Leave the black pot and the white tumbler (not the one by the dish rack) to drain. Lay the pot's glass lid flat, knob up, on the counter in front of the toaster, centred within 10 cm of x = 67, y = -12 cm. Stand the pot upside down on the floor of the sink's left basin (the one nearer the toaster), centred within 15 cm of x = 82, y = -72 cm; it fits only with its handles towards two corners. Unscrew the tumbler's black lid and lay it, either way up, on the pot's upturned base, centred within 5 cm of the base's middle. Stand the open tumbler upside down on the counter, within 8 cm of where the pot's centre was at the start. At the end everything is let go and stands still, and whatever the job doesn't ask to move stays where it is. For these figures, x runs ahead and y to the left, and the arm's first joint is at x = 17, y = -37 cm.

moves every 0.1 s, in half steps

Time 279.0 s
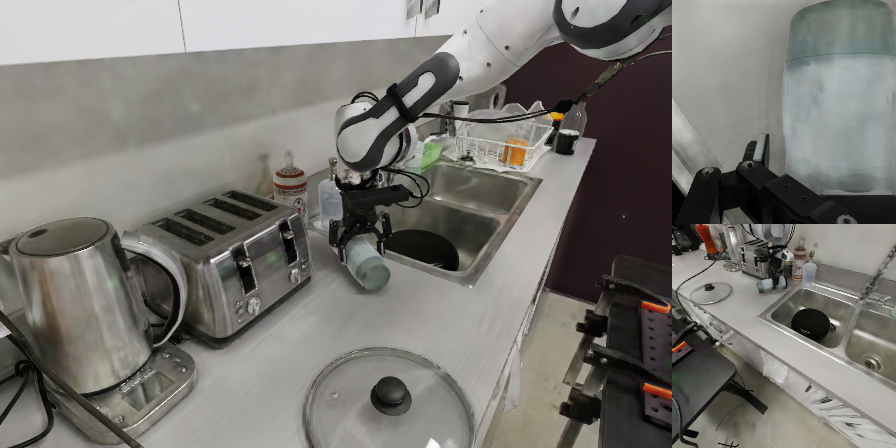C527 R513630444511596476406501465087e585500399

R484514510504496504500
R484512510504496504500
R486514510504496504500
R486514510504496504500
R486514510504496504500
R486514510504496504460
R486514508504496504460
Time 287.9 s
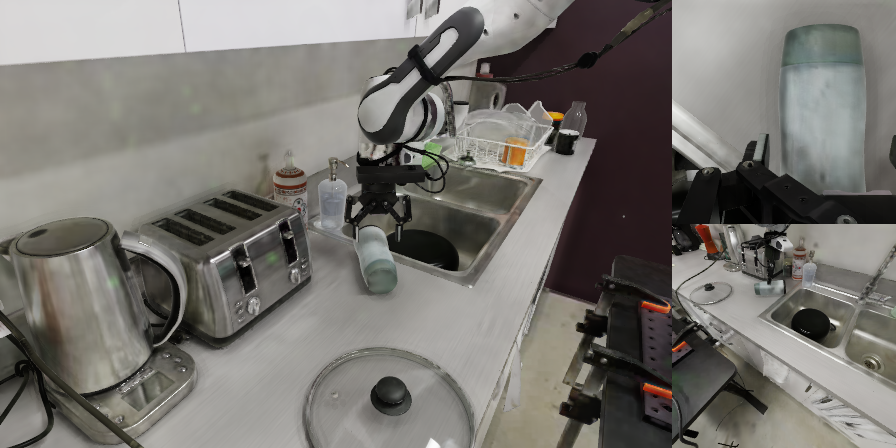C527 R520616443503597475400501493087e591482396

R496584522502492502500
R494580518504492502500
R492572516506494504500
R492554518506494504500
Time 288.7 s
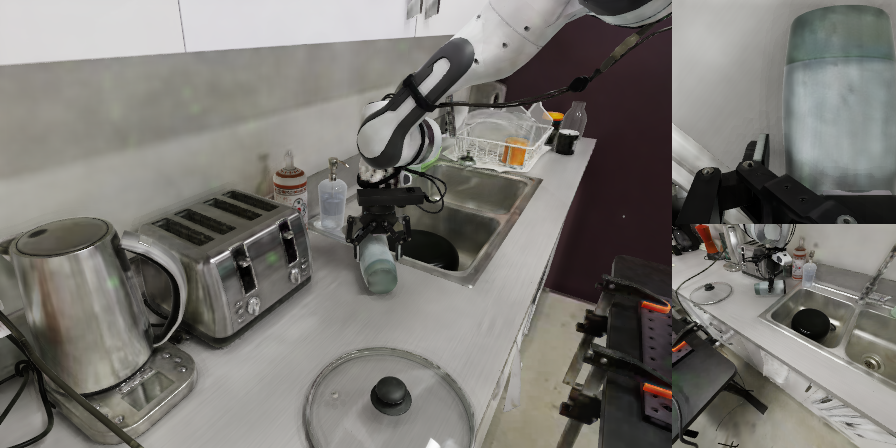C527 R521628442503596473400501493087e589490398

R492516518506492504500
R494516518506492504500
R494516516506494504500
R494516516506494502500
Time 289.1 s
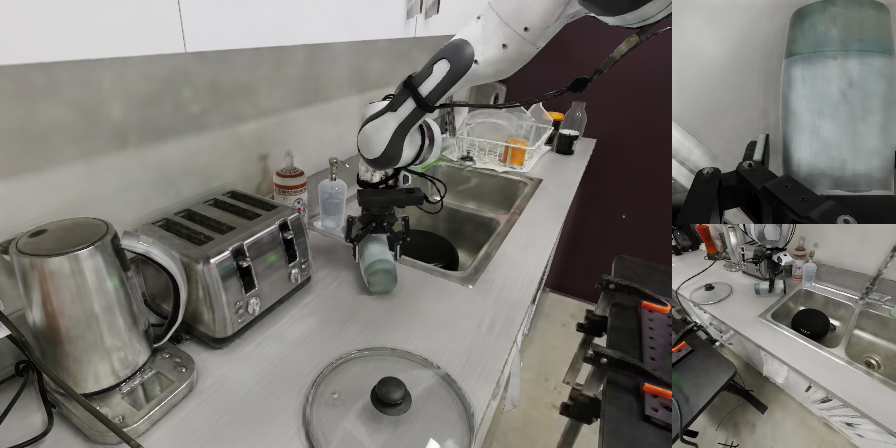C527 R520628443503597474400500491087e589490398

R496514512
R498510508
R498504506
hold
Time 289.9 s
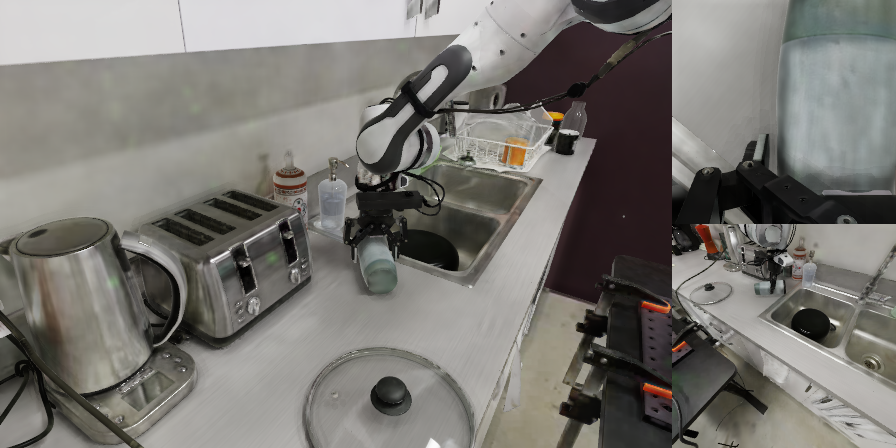C527 R519630445502597476401500489087e588492399

R504498498
R504498498
R502498498
R502498496
R502498496
R502498496498502500460
R502498496498502500460
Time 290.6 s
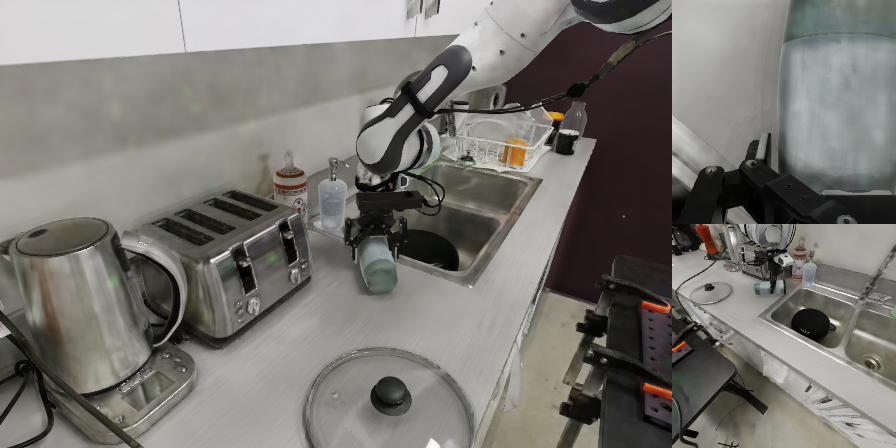C527 R520630445503597477401500489080e588492399

R502500496498502500460
R502500496498502500460
R502500496498502500460
R502500496498502500460
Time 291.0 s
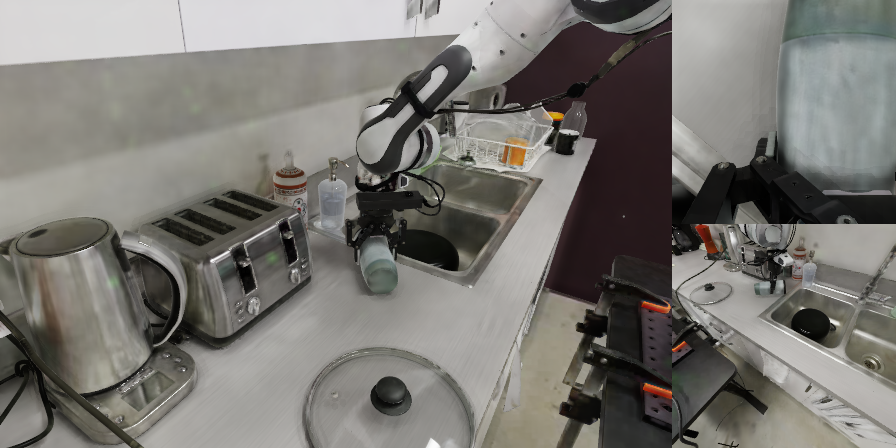C527 R520630445503597477401500489075e588492399

R502500496
R502500496
R502500496
R502500496
R502500496
R502500496
R502500496
R502500496
hold
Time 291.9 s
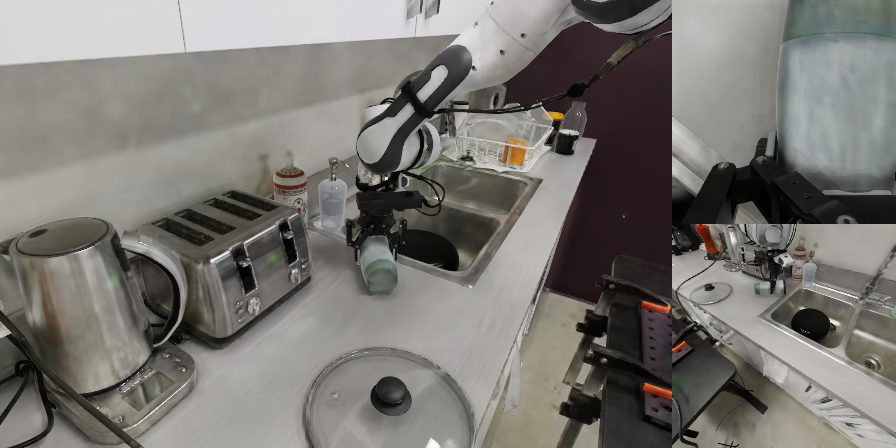C527 R520630445502597476400500490075e588492399

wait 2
R502488496
R502478496
R502478498
R498478500
R494478504
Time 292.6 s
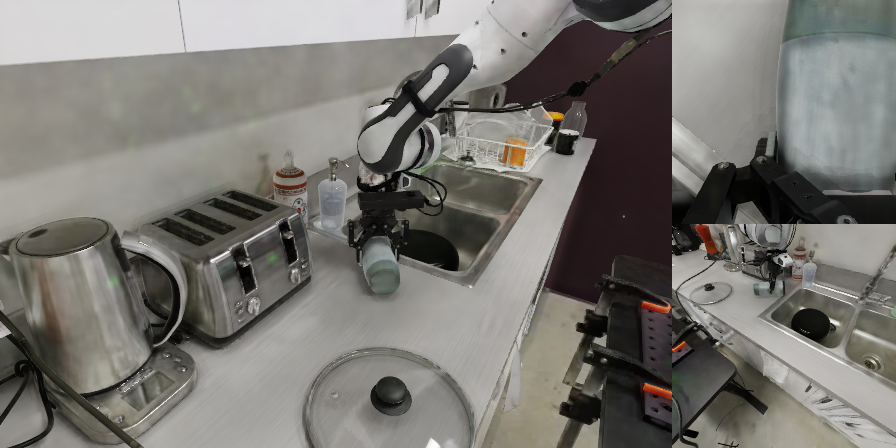C527 R521630444503597475401501490075e588492399

R492478504
R492478506
R492480506
R494486504
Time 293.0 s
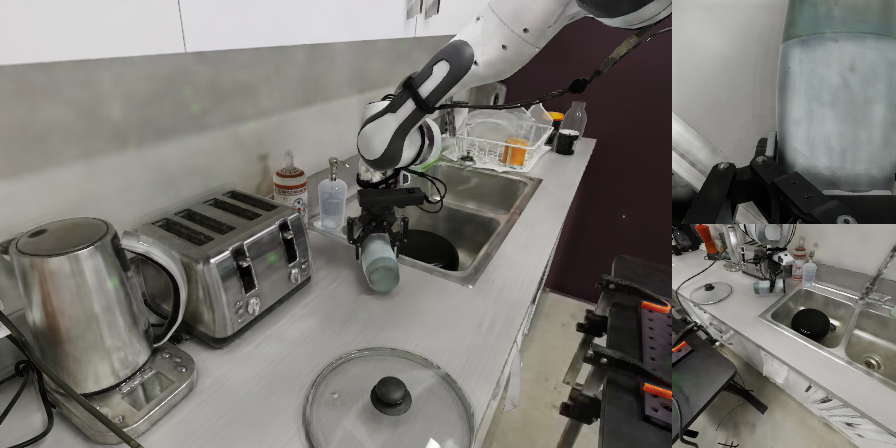C527 R520629444503597475401500490075e589491399

R496492502
hold
hold
R500504500
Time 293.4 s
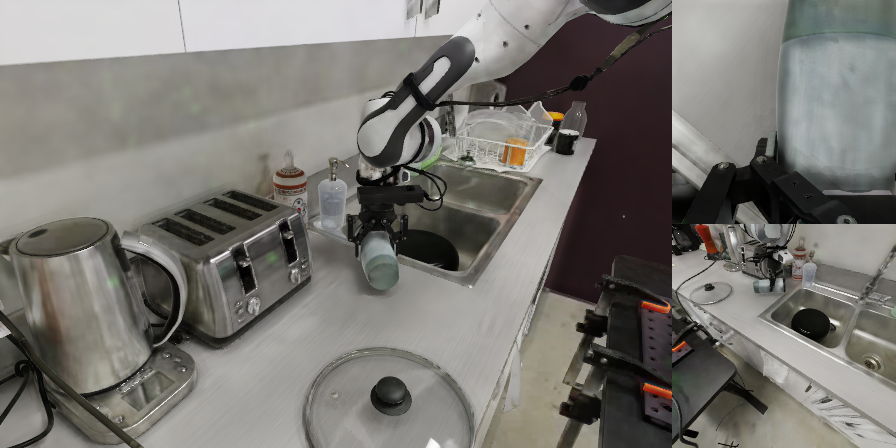C527 R520627444503597476401500490075e589490398

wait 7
R500484502502500500490
R500468502504500500490
R508452498514504496490
R518442492524508492490
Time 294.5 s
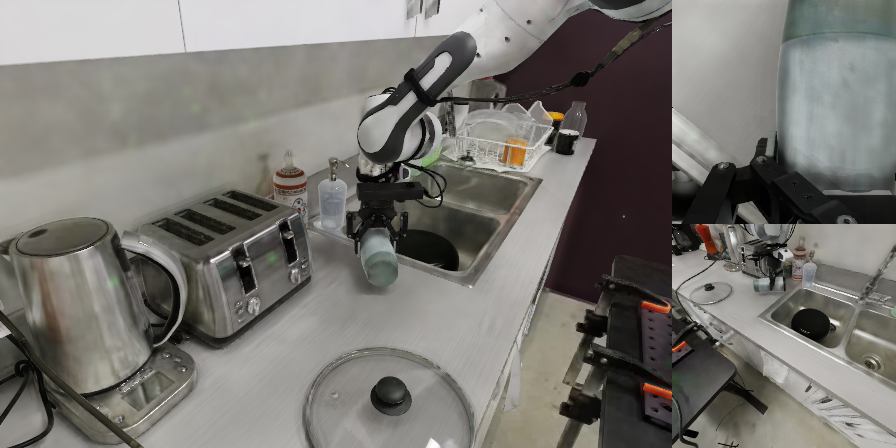C527 R520624445502597477400500492075e589487397

R536436484542514486490
R550434478558518480490
R558434474568522476490
R560432470574524476490
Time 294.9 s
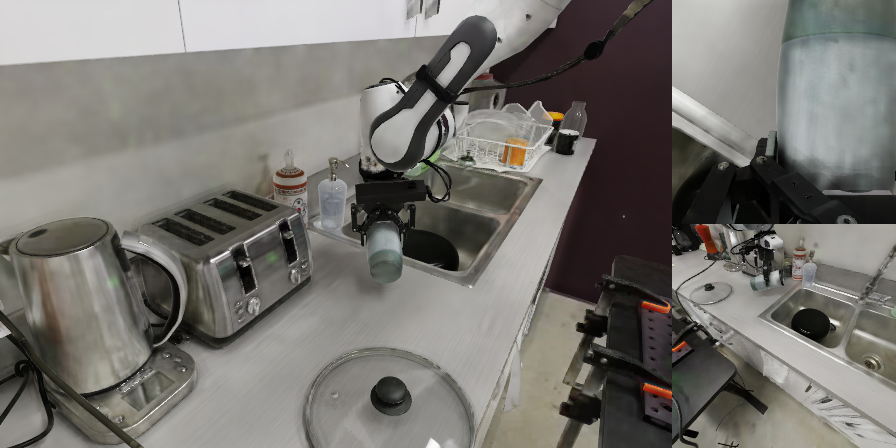C527 R524617443511599501401511504075e585476385

R556436472574524478490
R552440476574524480490
R548444482574524482490
R544446488574524482490
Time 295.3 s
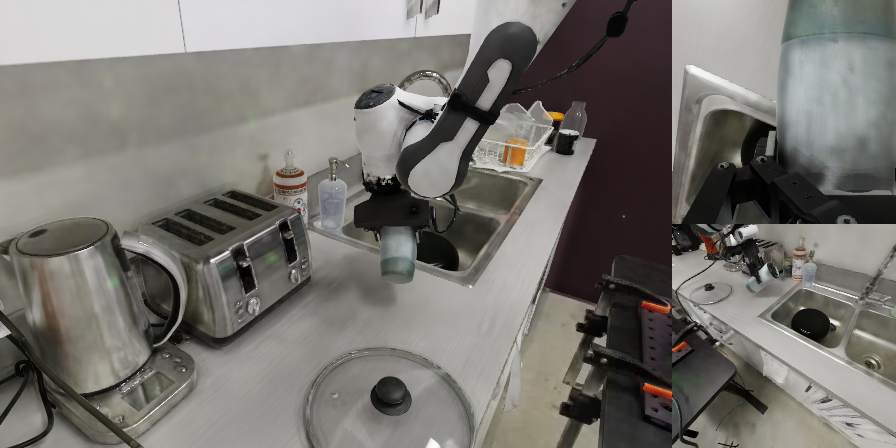C527 R531611439524592530404518522075e579469365

R538450492576522482490
R534454496576522478490
R528464504576522476490
R520472510578522476490
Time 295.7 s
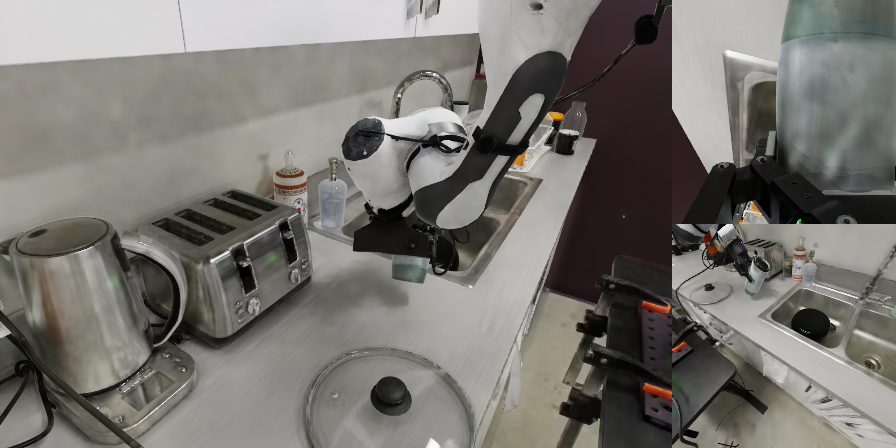C527 R539606433542572555412516545075e572473343

R512482518580520474490
R502488524582520474490
R490492530574514476490
R482496530566512478490
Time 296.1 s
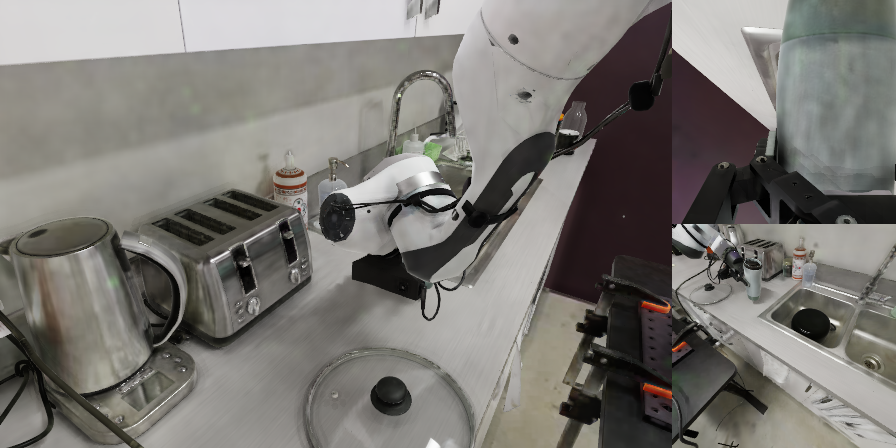C527 R545606432557545569421508561075e565487331

R478502528548506484490
R474506526534502488490
R474510522522500492490
R474510518514498494490
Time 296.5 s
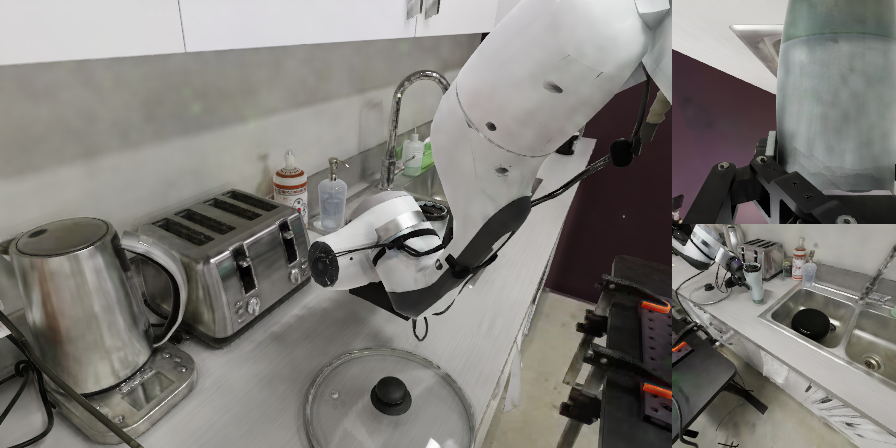C527 R545609434562531572423502564075e562500328

R476510516510498496490
R478510514508496496490
R480504512506496498490
R482500512504498498490
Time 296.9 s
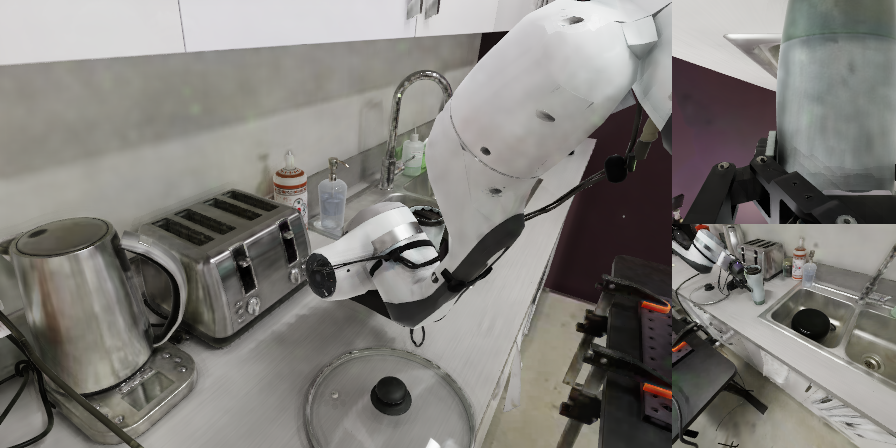C527 R544611434562529573423501564075e561504328

R482496510
R482496510
R482496510
R482496510
R484496510
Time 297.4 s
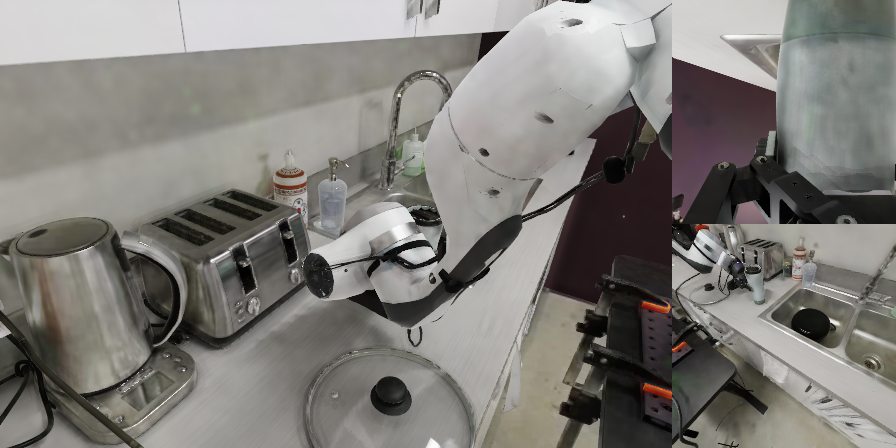C527 R543611435561529573423501564075e561505328

R490498508
R496498506
R500498504
hold
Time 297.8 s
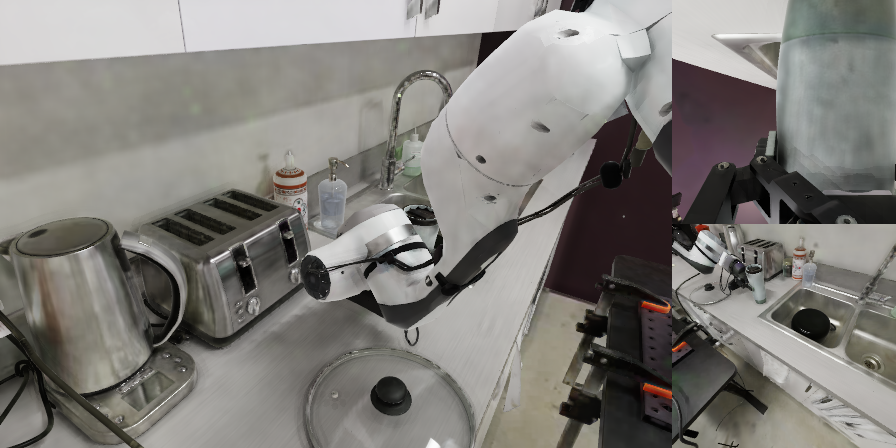C527 R542611436561528574423500564075e561506328

hold
hold
hold
R500498498500500498514
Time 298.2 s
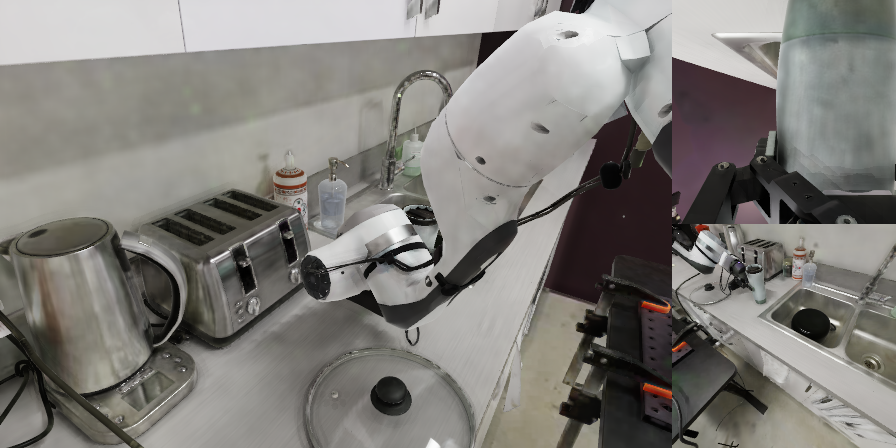C527 R542611436561528574423501564075e561506328

R500498498500500500513
R500498498500500500513
R498498498500498500507
R500502496
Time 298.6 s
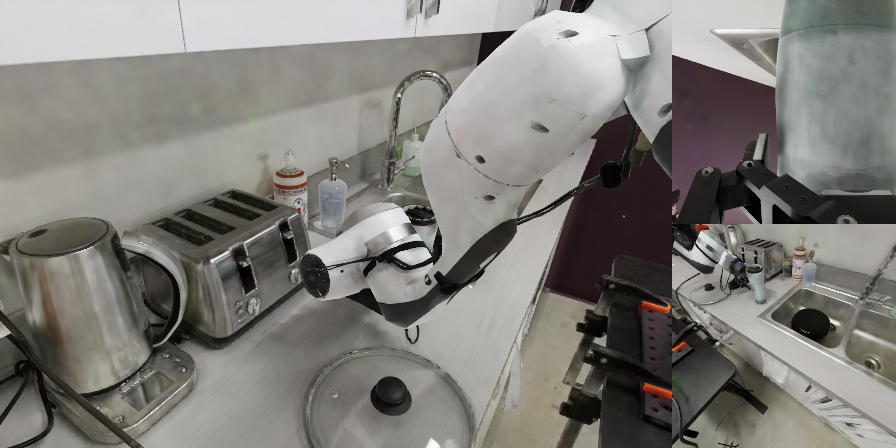C527 R542611436561527574423501564087e561506328

R498502494
R486496480
R476488466
R460474446498500502500
R448464430494500502500
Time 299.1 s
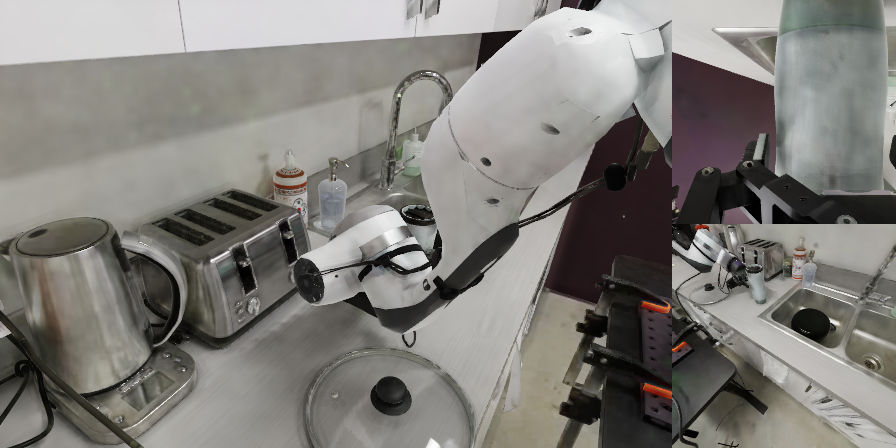C527 R538609432560526575422501562087e561505326

R452450432480496508500
R460440442468492514500
R478426456452488522500
R492416468436484530500
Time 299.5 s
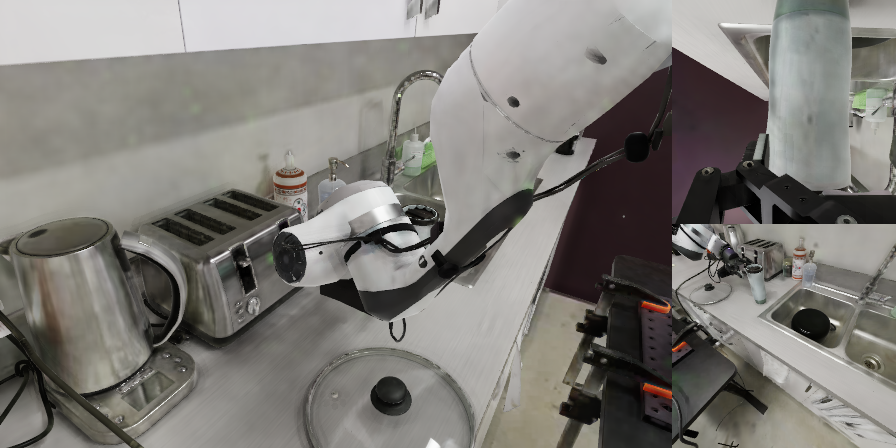C527 R529601425555538574419505558087e565493324

R502406474428480536500
R510402472422476538500
R518414472420474538500
R522424472420472540500
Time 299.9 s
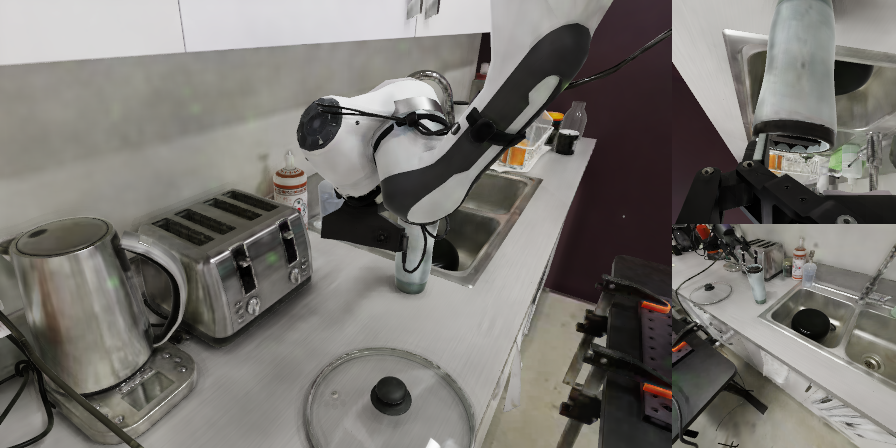C527 R527588424543565563413510549087e575469331

R530444484422472540500
R534460490422472540500
R536476496426474540500
R536484504432476540500
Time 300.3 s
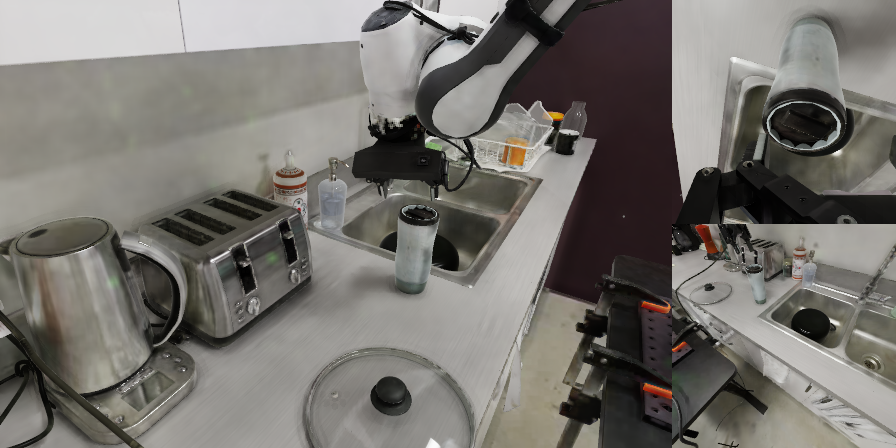C527 R532581427522592533406511532087e594451348

R532488510440478536500
R528490512446478534500
R518492510458482528500
R512494508468486524500
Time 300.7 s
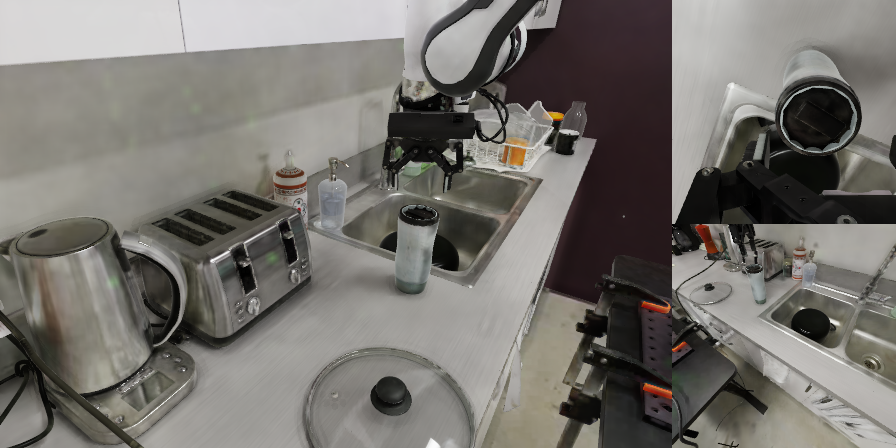C527 R537580430507599509402505521087e602447357

R506496498480492516500
R500496490488496508500
R496496486494498504500
R494494486
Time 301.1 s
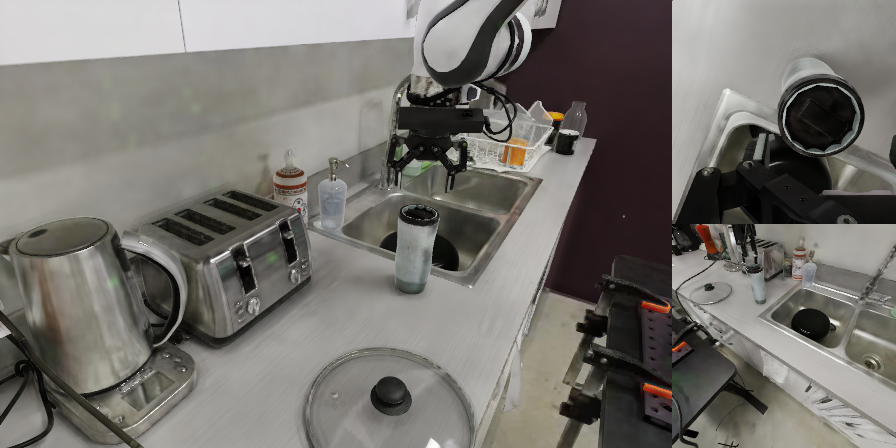C527 R538580431502600501401501517087e604446360

R496494490
R498492494
R502492496
R502494498
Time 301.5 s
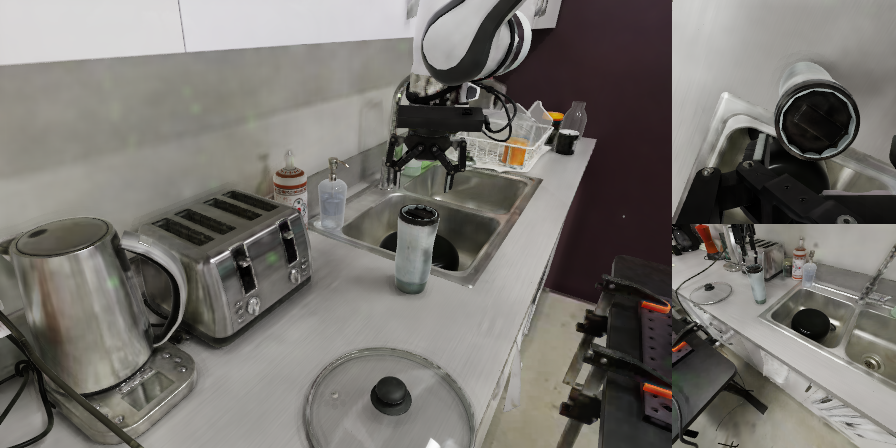C527 R537579430501600501401501517087e604446360

R502496498
hold
R502502498
R502504498
R502504498
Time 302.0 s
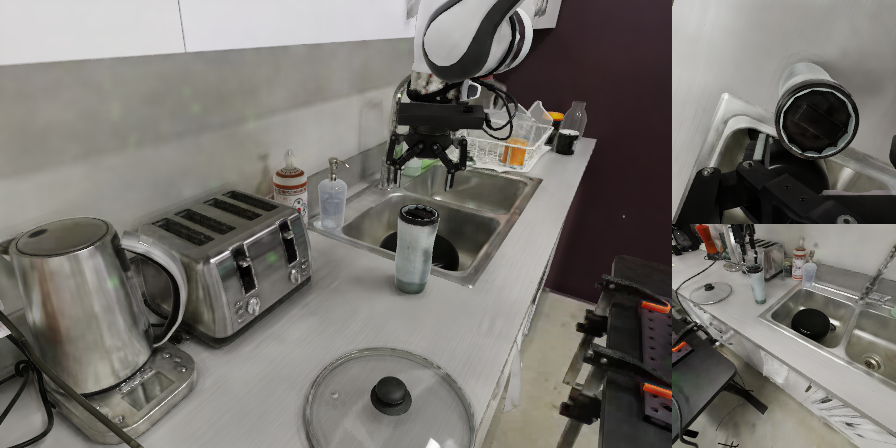C527 R537579430500600500401500517087e605446360

hold
hold
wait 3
R500516506
R500532510
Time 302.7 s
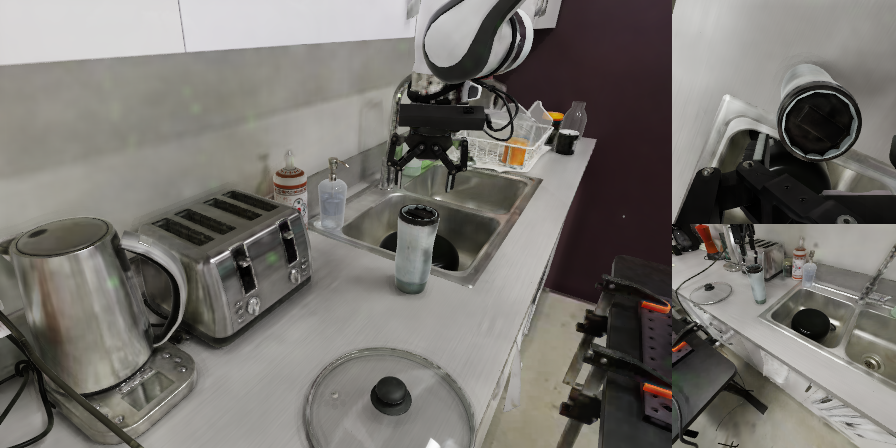C527 R538579429501600499402501517087e604446360

R498544514
R496554518
R494558518
R492558518
